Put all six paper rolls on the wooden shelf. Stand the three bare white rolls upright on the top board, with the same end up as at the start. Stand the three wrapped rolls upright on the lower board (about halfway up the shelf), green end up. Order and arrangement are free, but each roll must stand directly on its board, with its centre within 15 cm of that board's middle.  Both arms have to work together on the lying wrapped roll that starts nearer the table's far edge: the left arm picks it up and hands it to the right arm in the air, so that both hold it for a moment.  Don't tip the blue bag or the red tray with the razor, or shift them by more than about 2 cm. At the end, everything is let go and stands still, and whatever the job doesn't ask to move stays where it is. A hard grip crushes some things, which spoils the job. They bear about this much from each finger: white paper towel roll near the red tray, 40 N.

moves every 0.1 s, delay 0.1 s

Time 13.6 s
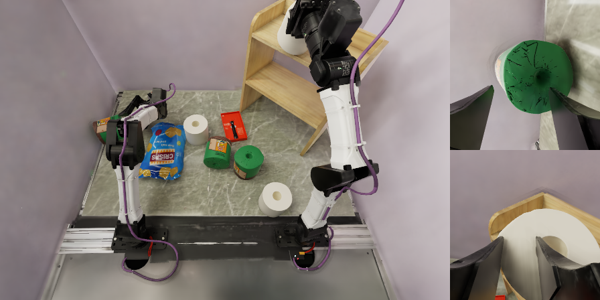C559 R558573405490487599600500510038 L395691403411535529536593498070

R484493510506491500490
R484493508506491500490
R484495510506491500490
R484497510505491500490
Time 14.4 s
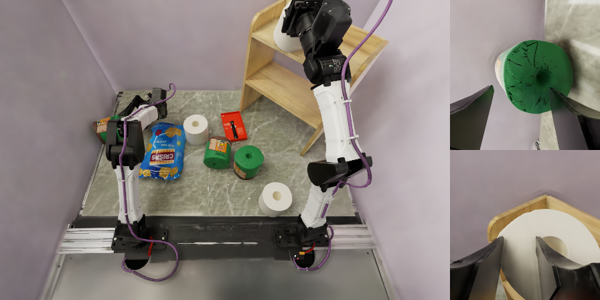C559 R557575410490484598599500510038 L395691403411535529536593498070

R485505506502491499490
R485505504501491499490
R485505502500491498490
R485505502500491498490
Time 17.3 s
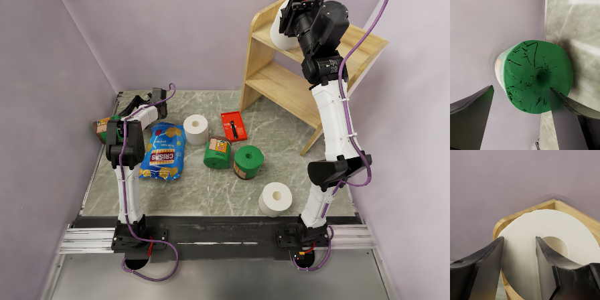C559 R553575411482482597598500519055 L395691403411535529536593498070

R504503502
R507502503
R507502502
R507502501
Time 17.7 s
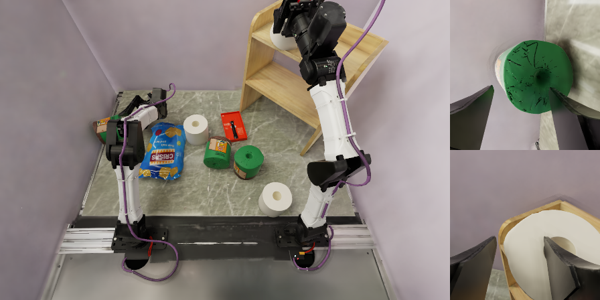C559 R553575412481481596598500519057 L395691403411535529536593498070

R505498498499501499507
R503494494499501499507
R502491492499501499511
R502488491499501499506
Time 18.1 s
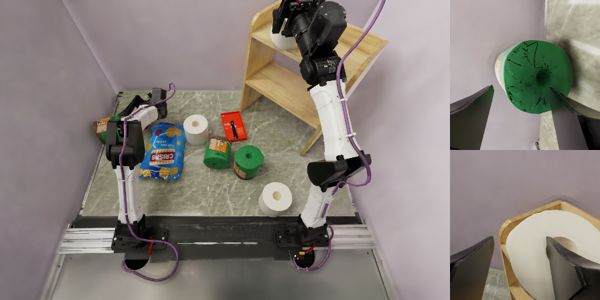C559 R553575411481482597598500519065 L395691403411535529536593498070

R503489494
R504489496
R504489496503502500500
R504488496503502500500
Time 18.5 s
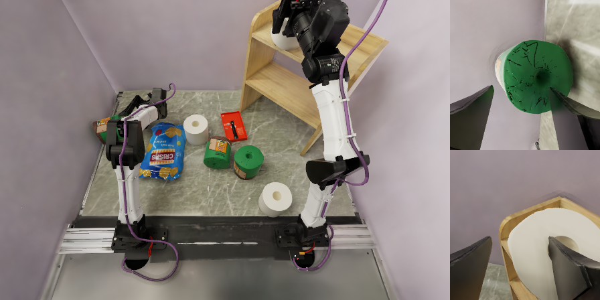C559 R553575410481485597598500519069 L395691403411535529536593498070

R504488496503502500500
R504488496503502500500
R503488497504502500500
R503489497504501500500
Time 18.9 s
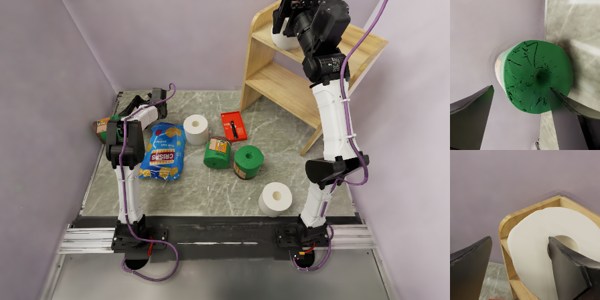C559 R553575410482486597598500519069 L395691403411535529536593498070

R502489497504501500500
R502489497504500500500
R501489497504500500500
R501490497504500500500
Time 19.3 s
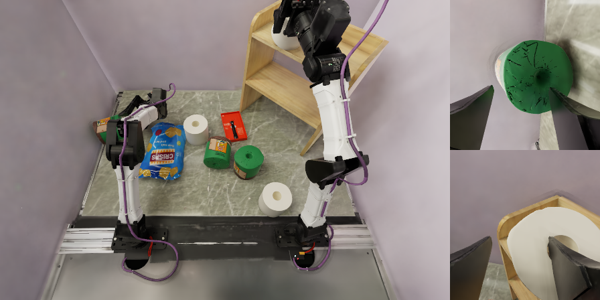C559 R554574410482486597598500518069 L395691403411535529536593498070

R500490498504500500500
R500491498503500500500
R500491498503500500500
R500492498503500500500
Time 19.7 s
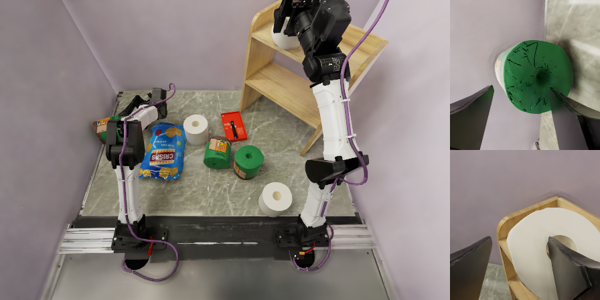C559 R554573410483484597599499517069 L395691403411535529536593498070

R499497498
R499502500
R499504500
R499504499
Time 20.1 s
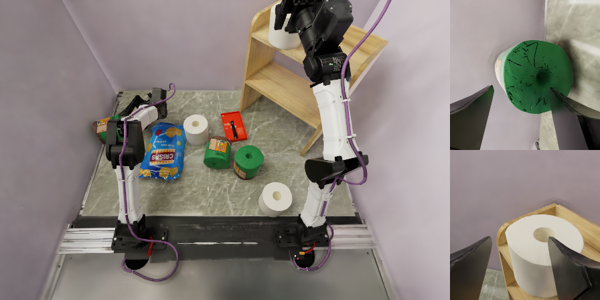C559 R554571410483481597599499517069 L395691403411535529536593498070

R499504499
R499504499
R499501498
R500496496
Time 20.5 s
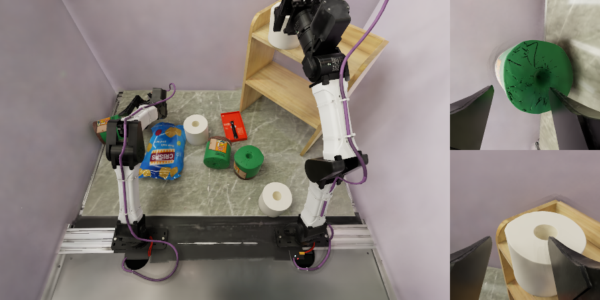C559 R554574411483484597599499517069 L395691403411535529536593498070

R500495495
R500494495
R500499482
R499504469499499500500
R491517470497498500500
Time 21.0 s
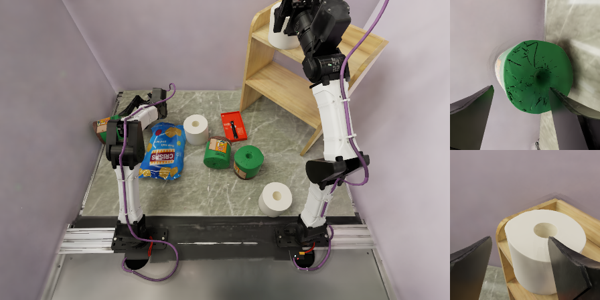C559 R554576408483487598598499517069 L395691403411535529536593498070

R482517476499498500500
R474530491497498500500
R471545504494498499500
R471550509493499498500
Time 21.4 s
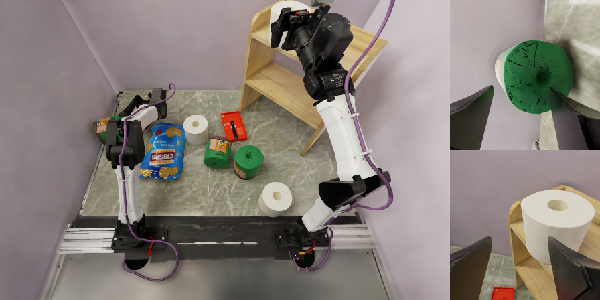C559 R549579398480488597598499520069 L395691403411535529536593498070

R474546506494499498500
R482525502
R483519499499500500500
R483518498500500500500
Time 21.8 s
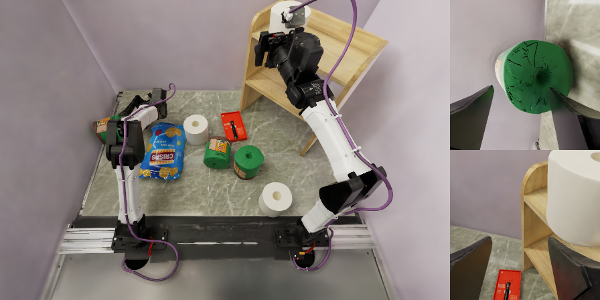C559 R541595400477499597597498523069 L395691403411535529536593498070

R477529497498500500500
R481526499
R480529501497500499500
R481529502497500500500
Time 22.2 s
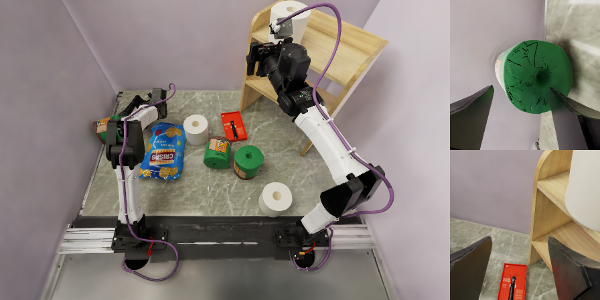C559 R535603398476503597597497524069 L395691403411535529536593498070

R476535501496500499500
R480528501496499500500
R480529501496499500500
R479533502496500500500
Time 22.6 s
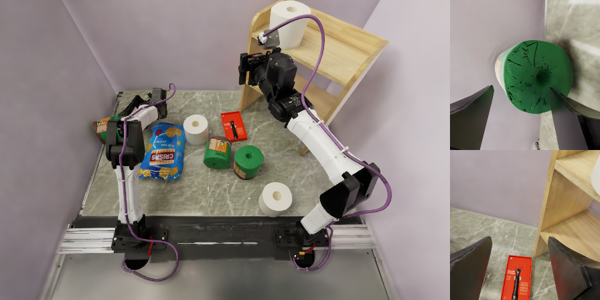C559 R529610396474507596596496526069 L395691403411535529536593498070

R474544502494500500500
R477537502494499500500
R477538504494500501500
R477542506494500501500
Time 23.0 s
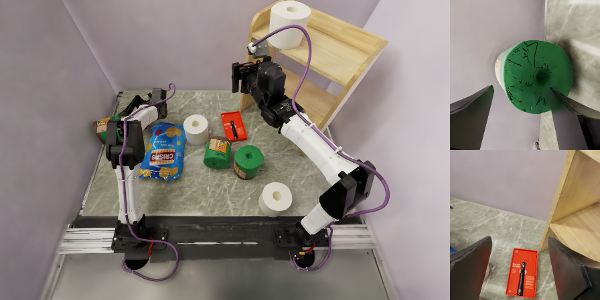C559 R524617394473511596596495528069 L395691403411535529536593498070

R471553506492500500500
R474549506492499499500
R474549506492500499500
R475548505492500500500
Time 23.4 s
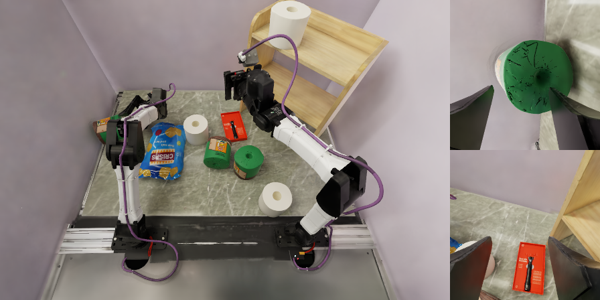C559 R517627394471516594595495530069 L395691403411535529536593498070

R472552503492500500500
R476547504492500500500
R476550504492500499500
R475549503492500499500
